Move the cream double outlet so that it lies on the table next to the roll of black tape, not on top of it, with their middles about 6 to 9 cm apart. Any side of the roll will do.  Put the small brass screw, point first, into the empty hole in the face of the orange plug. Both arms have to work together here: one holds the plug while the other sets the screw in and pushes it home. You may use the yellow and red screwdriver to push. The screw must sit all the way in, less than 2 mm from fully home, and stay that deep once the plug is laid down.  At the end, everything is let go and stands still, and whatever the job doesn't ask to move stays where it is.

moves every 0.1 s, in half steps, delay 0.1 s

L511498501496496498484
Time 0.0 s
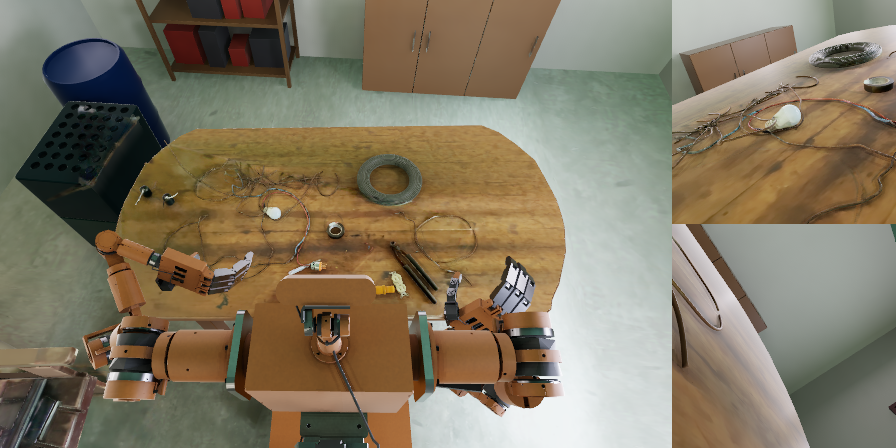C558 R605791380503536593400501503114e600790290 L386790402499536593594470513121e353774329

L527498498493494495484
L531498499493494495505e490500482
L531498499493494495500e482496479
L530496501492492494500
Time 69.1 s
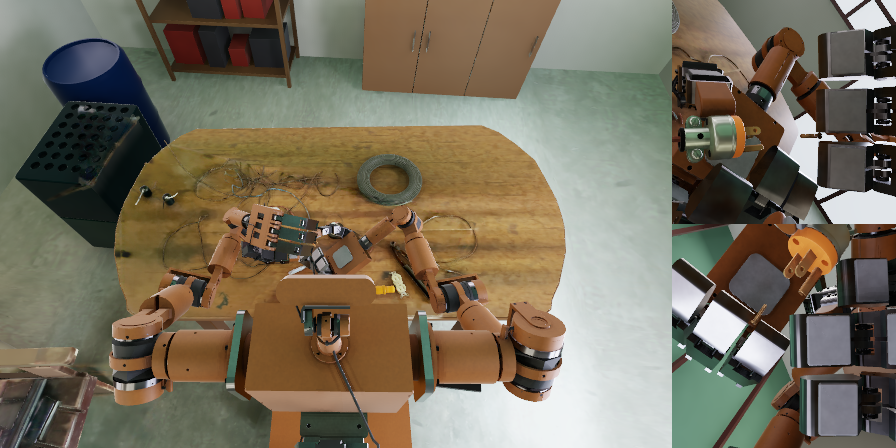C558 R474772404449414505527489596015e569765352 L469762391562577514573436524035e398765358

hold
L503506500
L505510503498498501500
L505512503
L504512502499498498500
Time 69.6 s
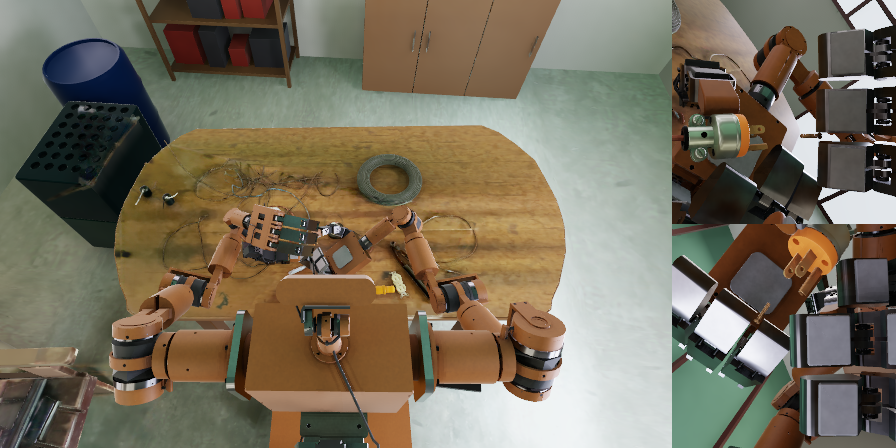C558 R474772404449414505527489596015e569765352 L469764391562577514573437525035e398765358

L504510502
L501504502
L501504502498500501500
L504506502
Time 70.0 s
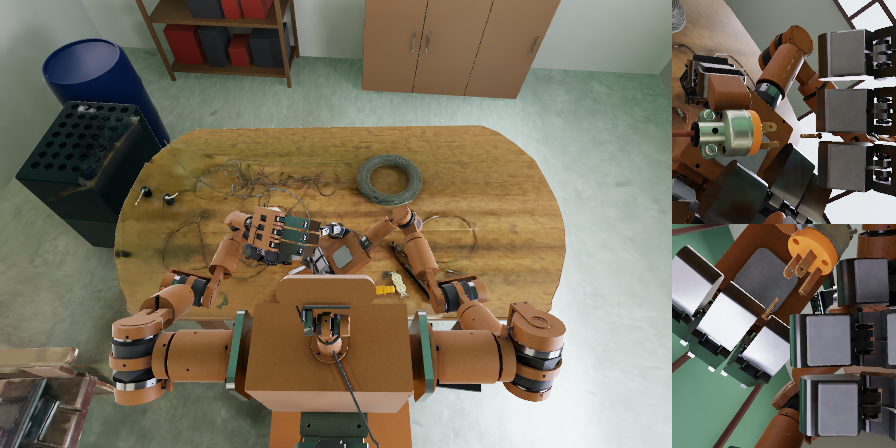C558 R474772404449414505527489596015e569765352 L470766392562577514573437526035e398765358

L504506502500498500500
L501506502
L501506502497498500500
L503506503
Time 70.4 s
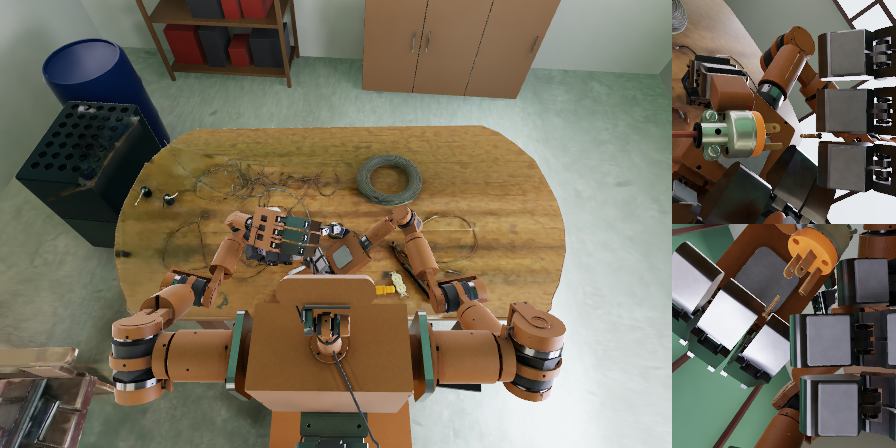C558 R474772404449414505527489596015e569765352 L471767392562577515573437527035e399765358

L501504502
L503504500
L503504500
L501504502
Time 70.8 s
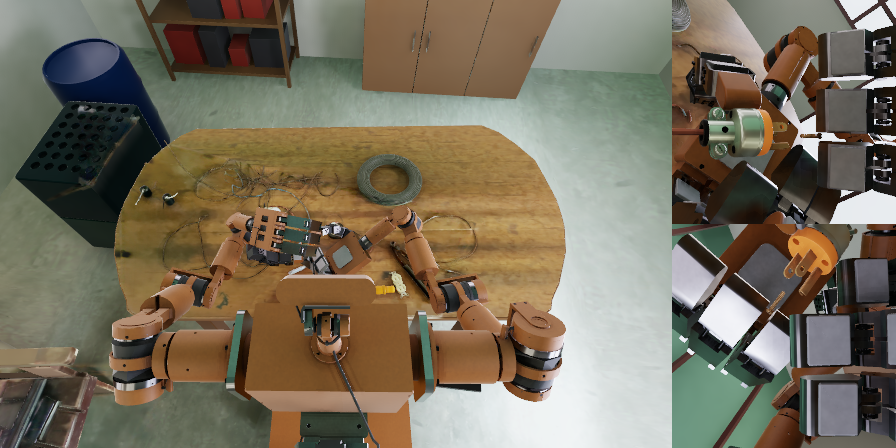C558 R474772404449414505527489596015e569765352 L471768393562577514572437528035e399765358

hold
L498502501
hold
L497502503
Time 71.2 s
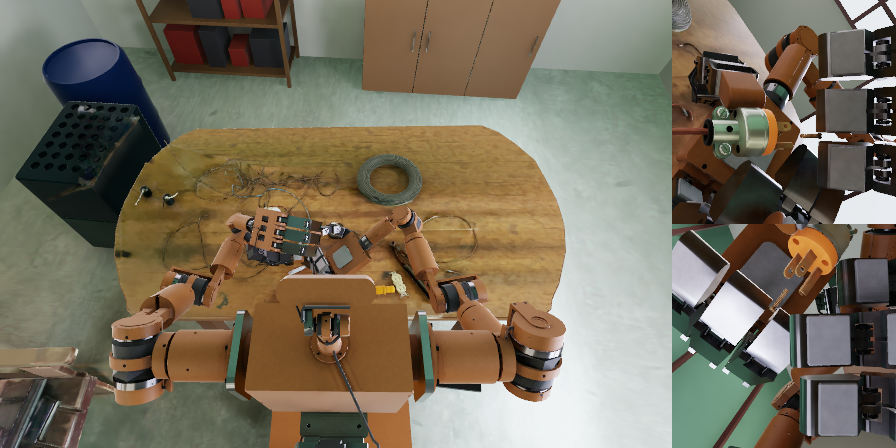C558 R474772404449414505527489596015e569765352 L471768393562577514572437528035e399765359

L497502503e488496505
L497502503e487496503
L496504501
hold
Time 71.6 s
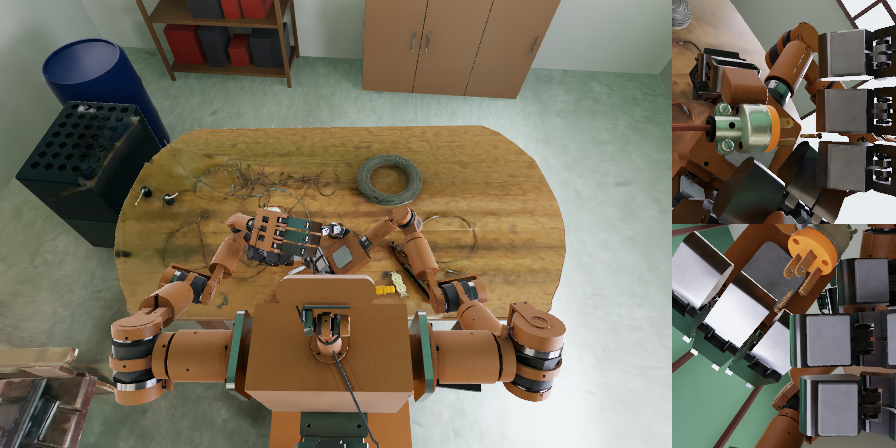C558 R474772404449414505527489596015e569765352 L471769393562577514573437528035e398764360

hold
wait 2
L498500501
L498500504
L498500504
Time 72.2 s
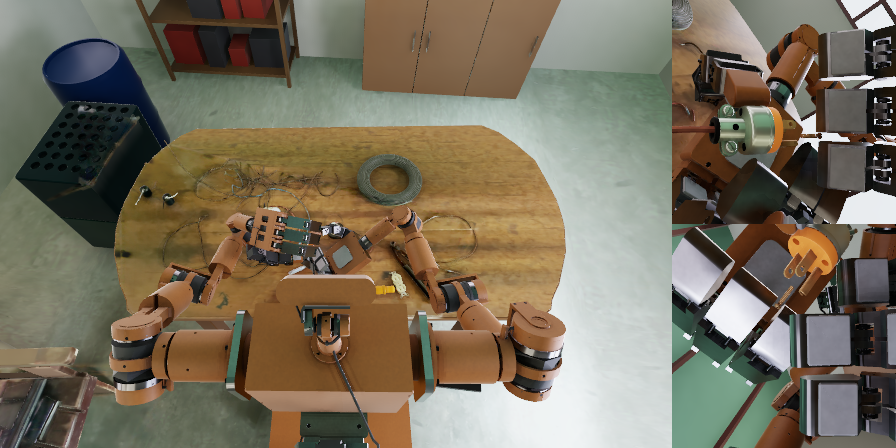C558 R474772404449414505527489596015e569765352 L471769393562577514573437528035e398763360

L497502503
L497502503
L497502503
L497502503
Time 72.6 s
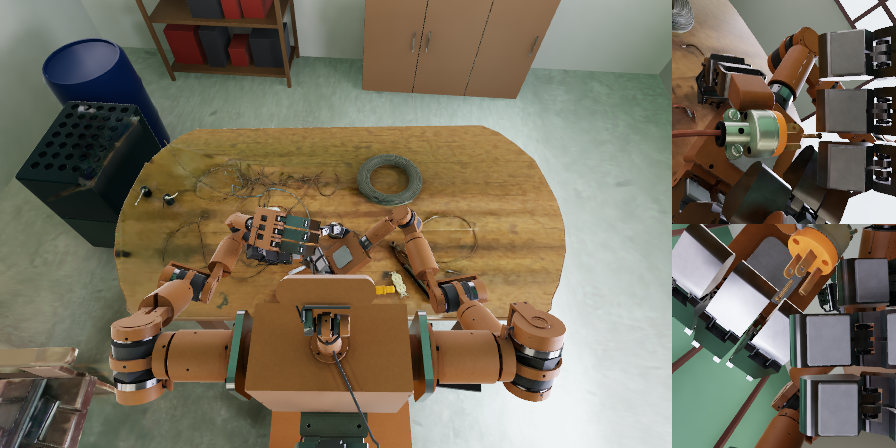C558 R474772404449414505527489596015e569765352 L470769394562577514572437528035e398762361

L496502501
L497502503
L497502503
L497502503
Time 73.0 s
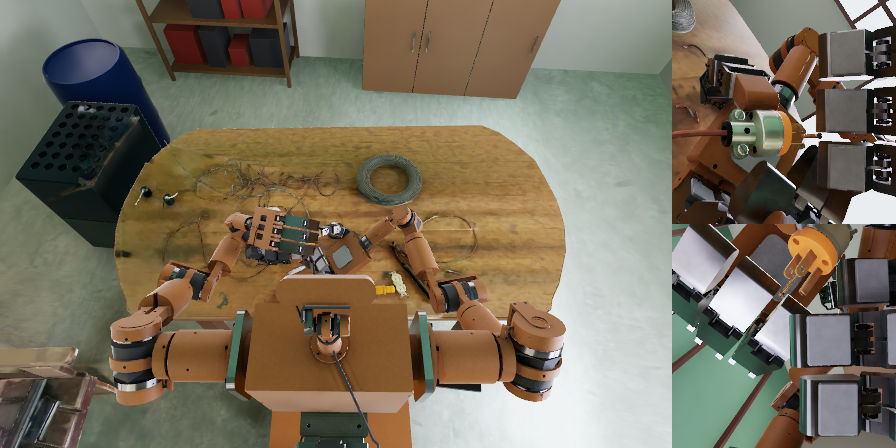C558 R474772404449414505527489596015e569765352 L469770395562577514572437528035e398762362

hold
hold
hold
hold
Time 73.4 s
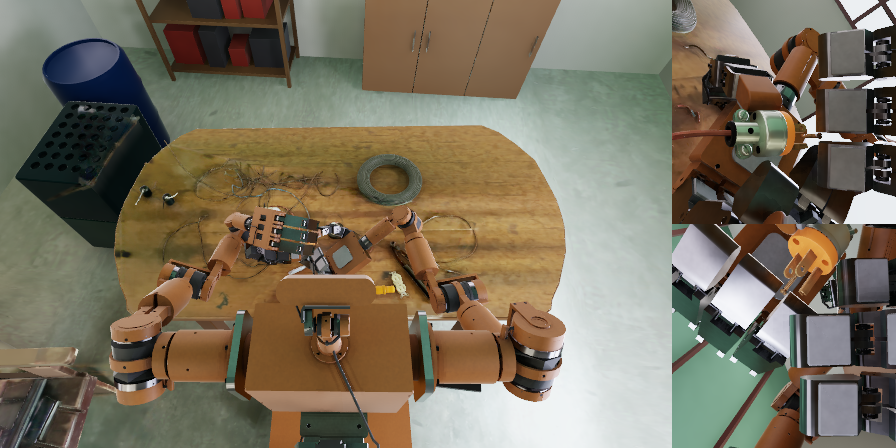C558 R474772404449414505527489596015e569765352 L469770395562577514572437528035e398761362

L500500500
L499502498
L497504500
L498504501
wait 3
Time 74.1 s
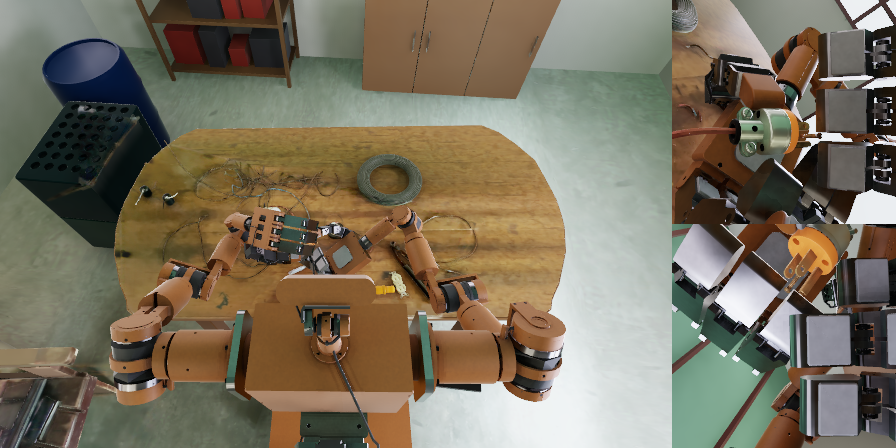C558 R474772404449414505527489596015e569765352 L469771395562577514572437528034e398761362

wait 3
L498502501
L497502503
hold
hold
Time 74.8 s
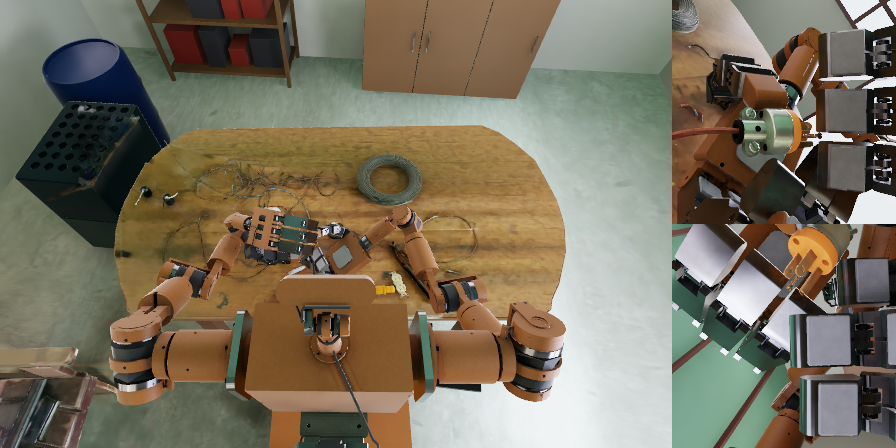C558 R474772404449414505527489596015e569765352 L468771395562577514572437528034e398760363

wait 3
L498500501
L498502501
L498502501
hold
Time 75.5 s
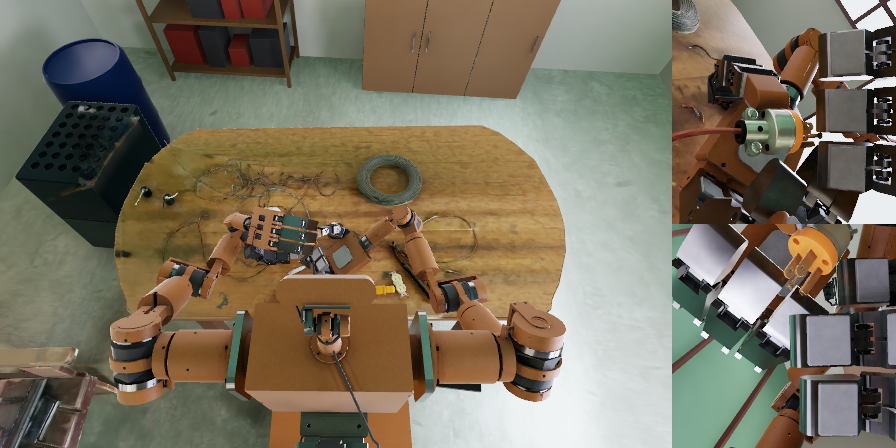C558 R474772404449414505527489596015e569765352 L468771396562577514572437528035e398760363

L498500501
L497502503
L497502503
hold
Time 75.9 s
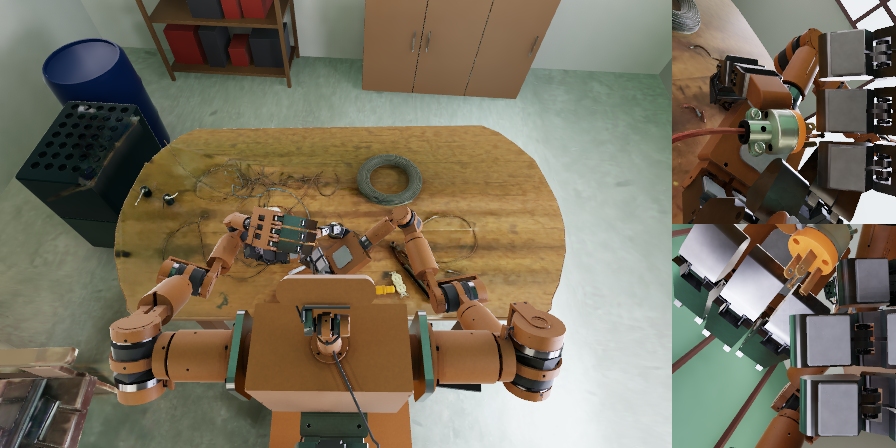C558 R474772404449414505527489596015e569765352 L467772396562577514572437528035e398759364

hold
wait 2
L500502500
L502502499
hold
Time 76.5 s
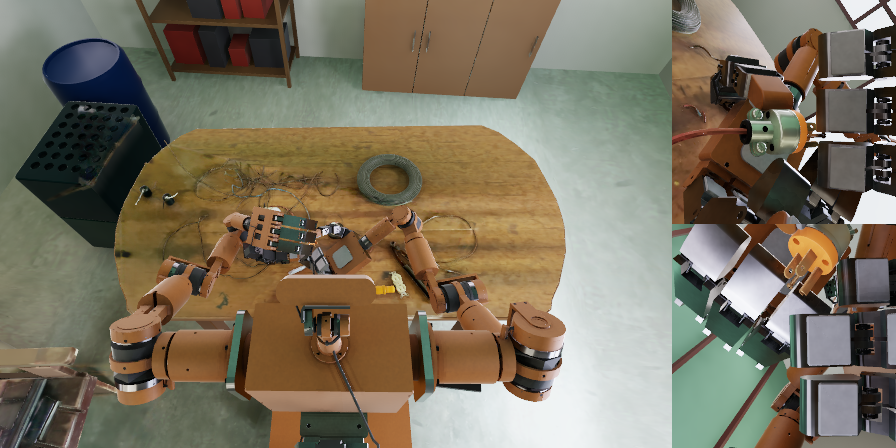C558 R474772404449414505527489596015e569765352 L467772396562577514572437528035e398759364

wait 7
L498502501
hold
hold
hold
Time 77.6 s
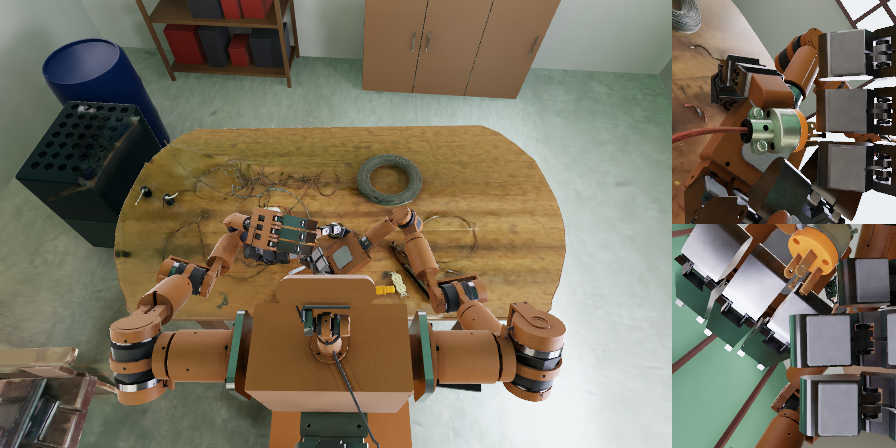C558 R474772404449414505527490596015e569765352 L467772396562577514572437528035e398759364

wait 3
L498500501
L498502501
L498502501
hold
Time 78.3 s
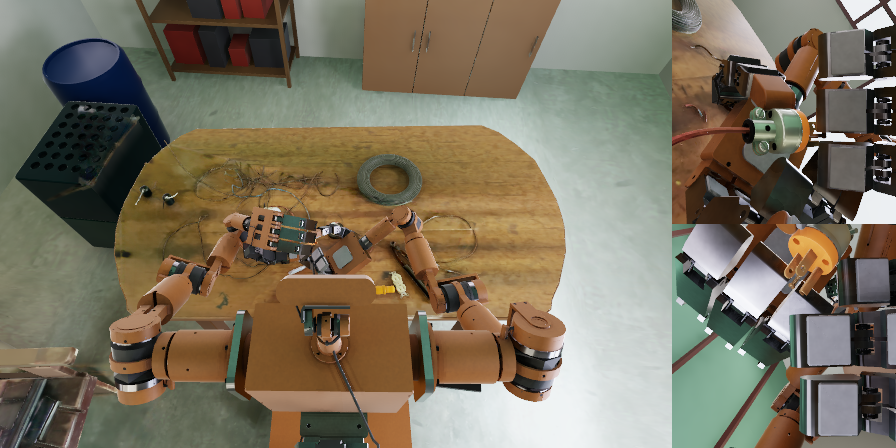C558 R474772404449414505527490596015e569765352 L467772396562577514572437528035e398758365

hold
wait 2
L498502501
L496502501
hold
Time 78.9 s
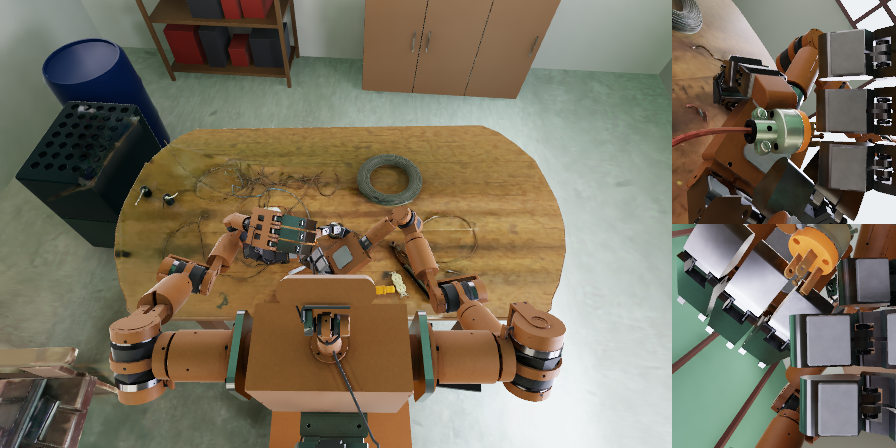C558 R474772404449414505527490596015e569765352 L467772396562577514572437528035e398757365

L497502503
L497504503
hold
L498502501
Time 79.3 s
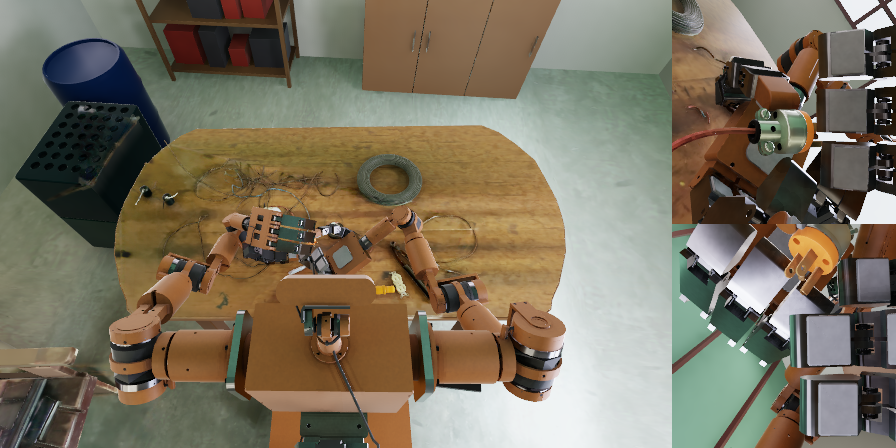C558 R474772404449414505527489596015e569765352 L466773397562577515572437528035e398756366

L497502503
L497502503
hold
hold
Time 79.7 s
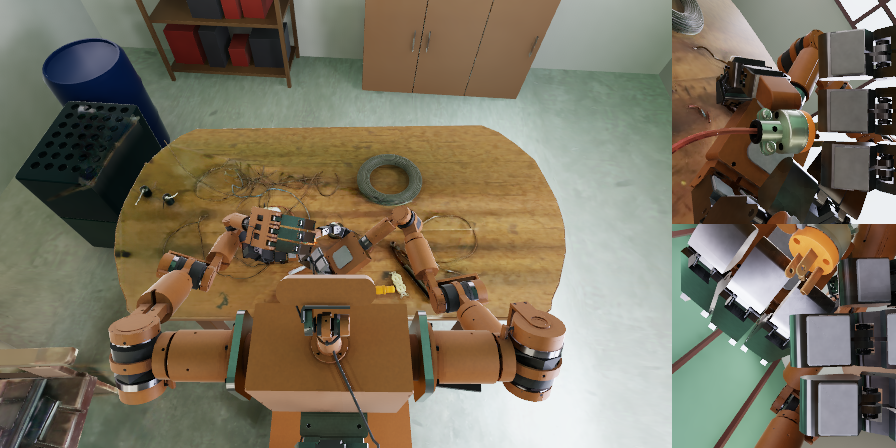C558 R474772404449414505527489596015e569765352 L466773397562577514572436528035e399755367

hold
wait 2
L499500498
L499498498
L500496497
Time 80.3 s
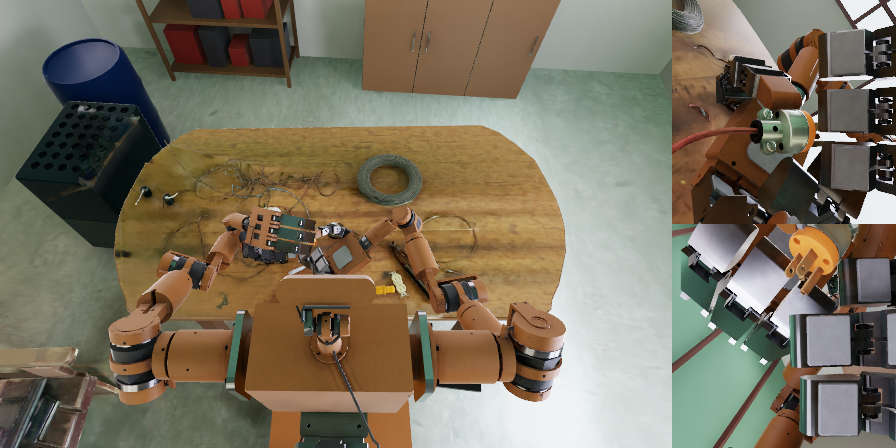C558 R474772404449414505527489596015e569765352 L466773397562577514572437528035e399755367

L500494497
L498490494
L493486492
L492480491
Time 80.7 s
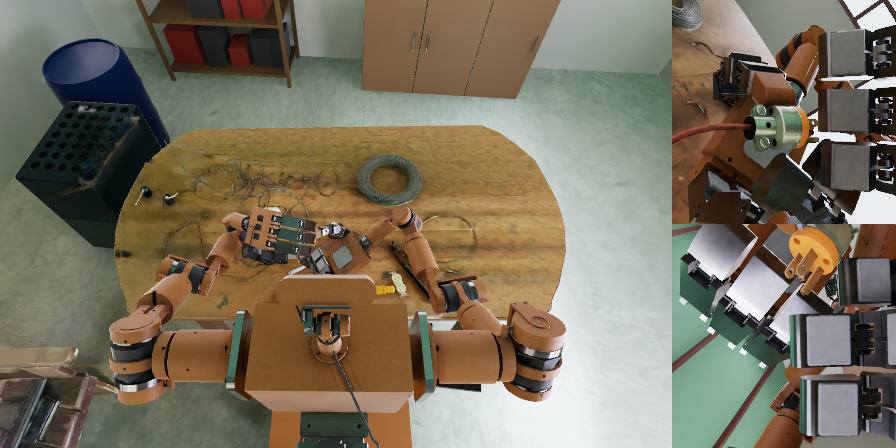C558 R474772404449414505527489596015e569765352 L466772396561578513573438527035e397759364

L491478489
L490476488
L490476488502500499500
Re513504502 L491474489e477510488
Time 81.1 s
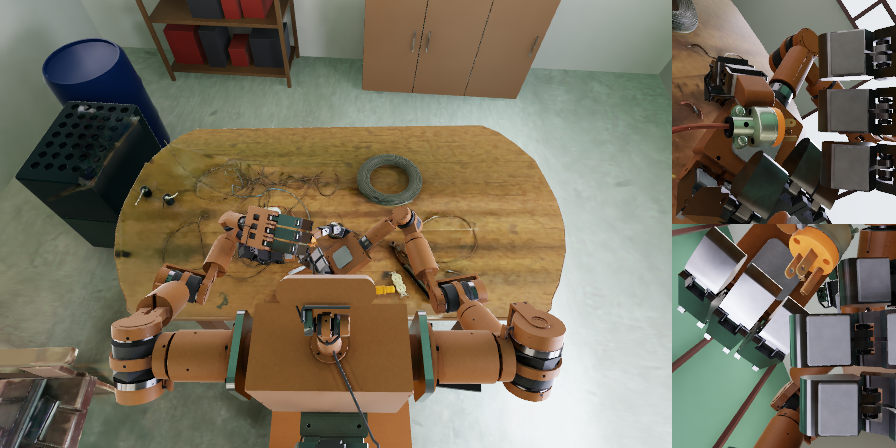C558 R474772404449414505527489596015e570765352 L464767393562578514573437527035e393764360

Re513504502 L491474489501502502500e477506491
L493484492
L489486494
L485480492
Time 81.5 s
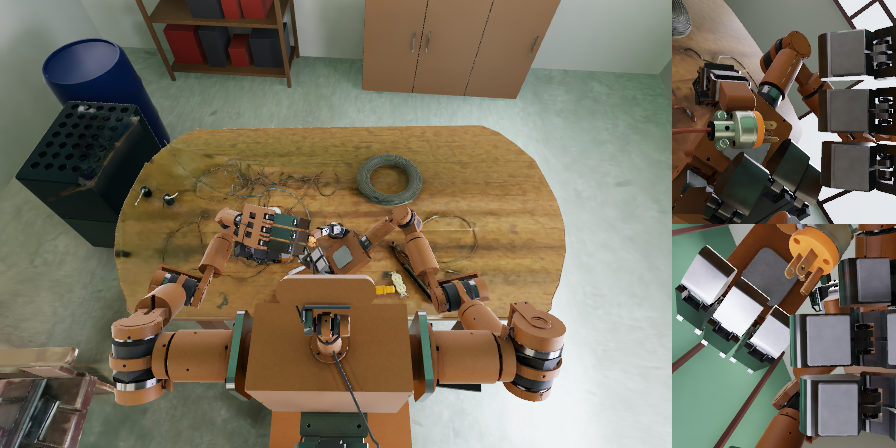C558 R474772404449414505527489596015e571765352 L462763392561578514574437526035e390765358

L484476490502502499500
L484476490
L482476492
L484478490
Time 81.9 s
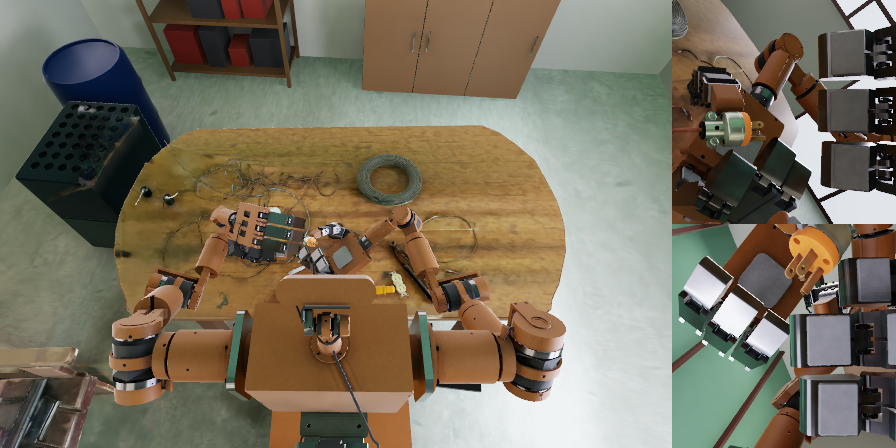C558 R474772404449414505527489596015e571765353 L459759391561578514574437525035e388766357

R501500504497502497500 L479484494
R501502507493504495500 L475490498502502499500
R501502507492504494500 L473490499
R501502507492502494500 L472490498
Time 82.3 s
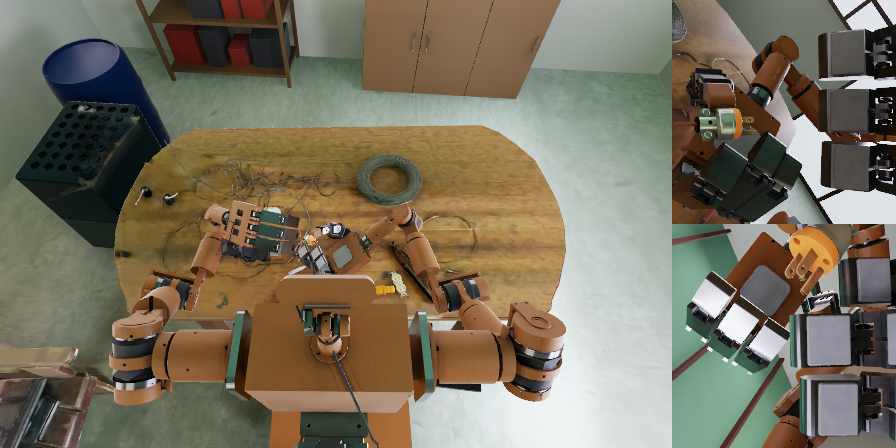C558 R474772405447415509529492595015e571765353 L455756390562577514573437524035e385766356

R502502506492502494500 L472490498e502502499
R502502509492504494500 L473490499e506502500
R501502504496502495500 L484492500
R501502504496502495500e511500506 L482496500
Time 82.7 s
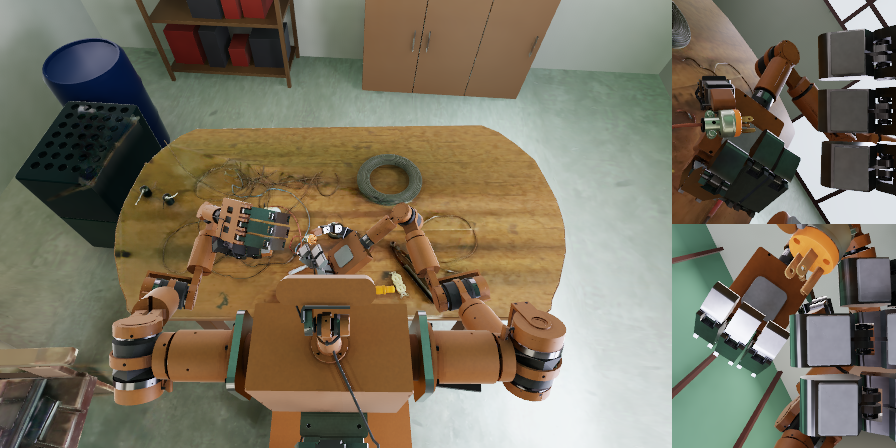C558 R474772406444419515530496595015e571764353 L449754391563577515573436525035e385766357

R502502506493502495500e511498506 L474498501
R501500507492502494500 L473498502
R501500507492504494500 L471496504
R502502506492504494500 L471496504
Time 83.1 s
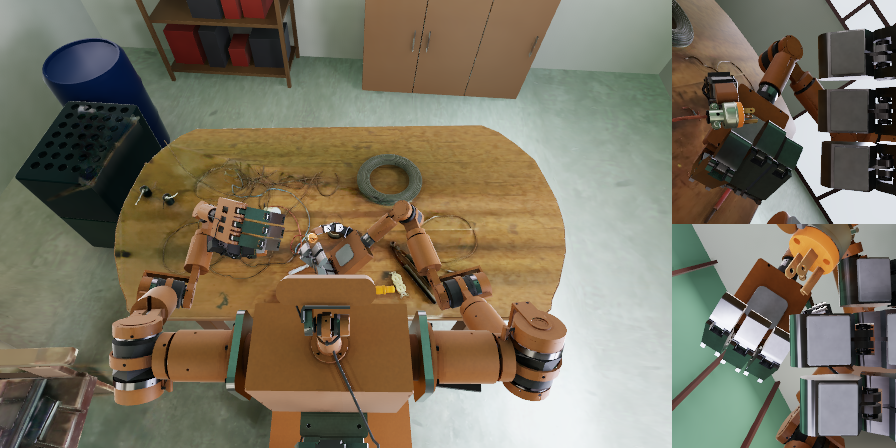C558 R475773408441422519532499595015e572763355 L444754392562577514573436524035e383765358

R501504507492502494500 L471496504
R501502504 L482498500e504498505
R501500504495502497500 L482498500e505498503
R502502506492504494500 L476498502
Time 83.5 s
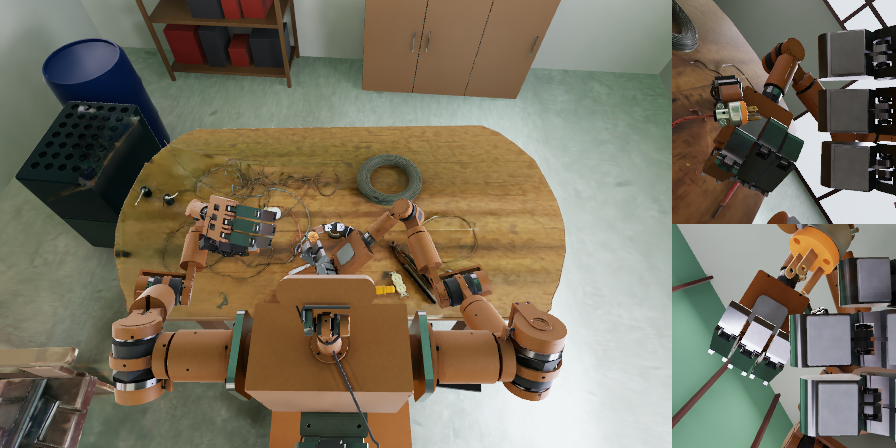C558 R475773409438425525534503594015e572763356 L439753393563577515573436524035e381763359

R501500507492504494500 L473498502
R501500507492502494500 L471498504
R501502507492502494500 L471498504
R501502507492502494500 L471498504
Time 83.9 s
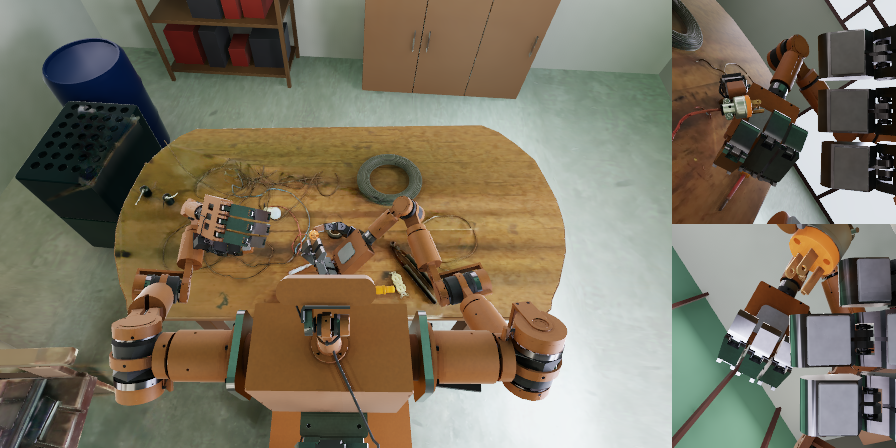C558 R475774411435431531537507593015e572761357 L433753394562577514573436524035e380762361

R501502504 L483498502
R501500504496502495500 L483498502
R502502506492504494500 L476498502
R502502506492504494500 L471498504
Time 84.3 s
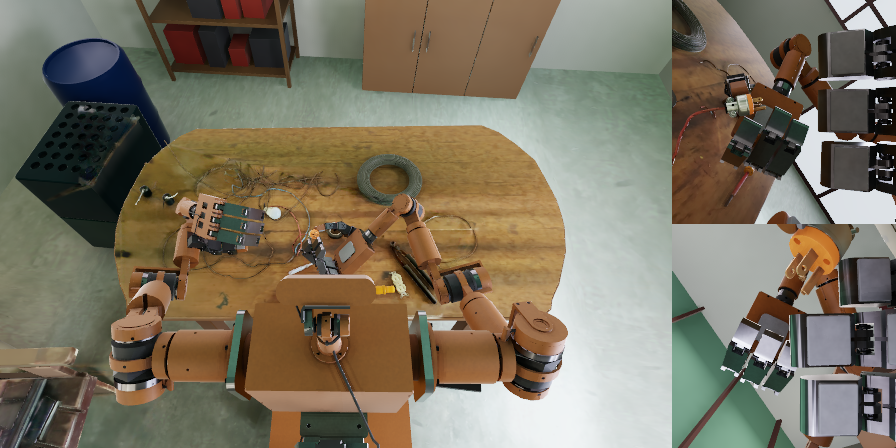C558 R476774412433434536539510591015e572760358 L430753395562577514573436524035e379760362

R501502507492502494500 L471498504
R501502507493502495500 L474498504
R500500506495504494500 L477500504
R501502504495502494500 L481500503
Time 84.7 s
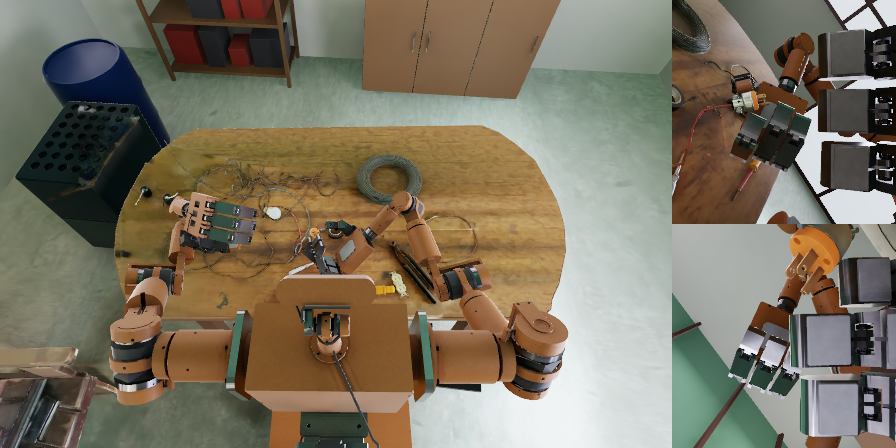C558 R476774414432440541542513590015e571759359 L424753396562577514573436524035e377757364

R502502509488504492500 L489498499
R502504514484508487500 L497498497
R502502511485506489500
R502502511485506489500
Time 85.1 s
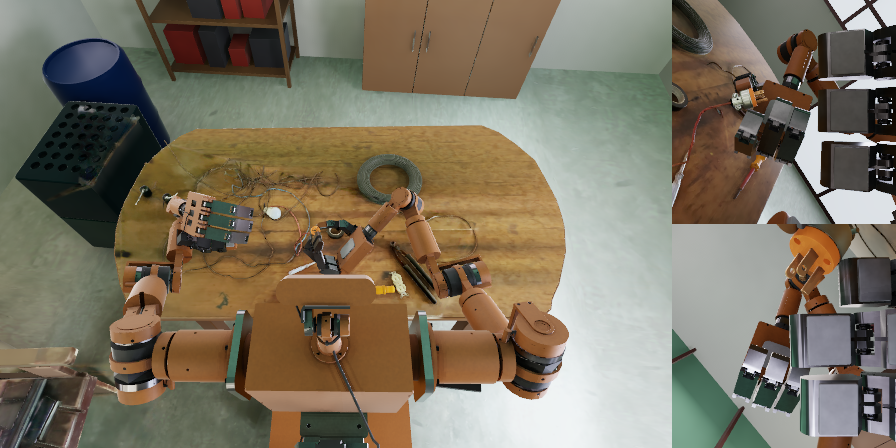C558 R476775416429449549547518587015e571756361 L422753397562577514573436524035e376755365

R502502511484508487500
R501502510484508487500
R501500504492502494500
R501500504492504494500
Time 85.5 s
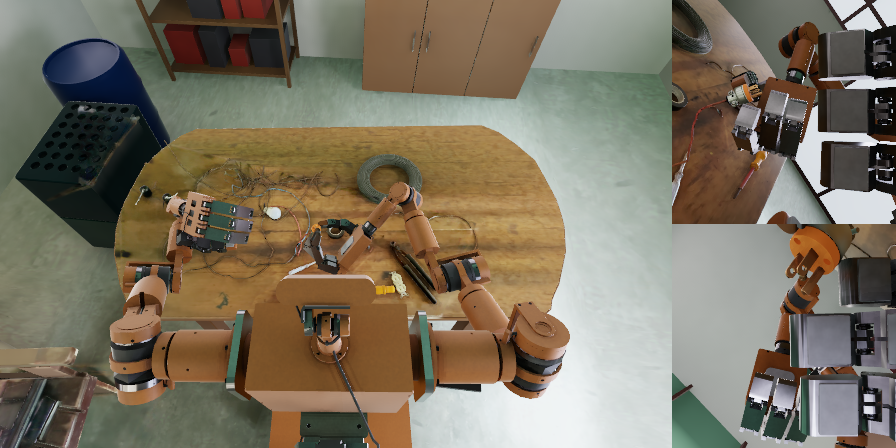C558 R477776419428461558553524582015e569752363 L422753396562577514573436524035e376756365

R501502507487508491500
R501500507487506491500
R501500504491504492500
R501500504491506492500
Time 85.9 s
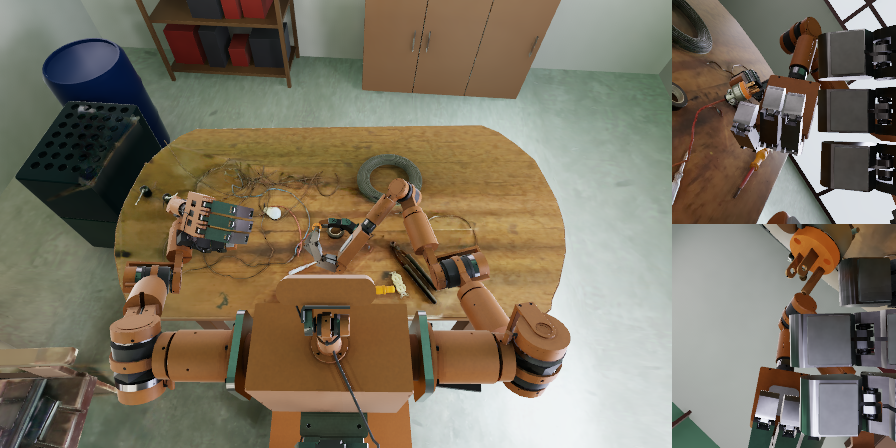C558 R477776420429471564558527577015e568750364 L422753396562577514573436524035e376756365

R501502504488508489500
R501502504488508489500
R501500504491506492500
R500500503488506492500
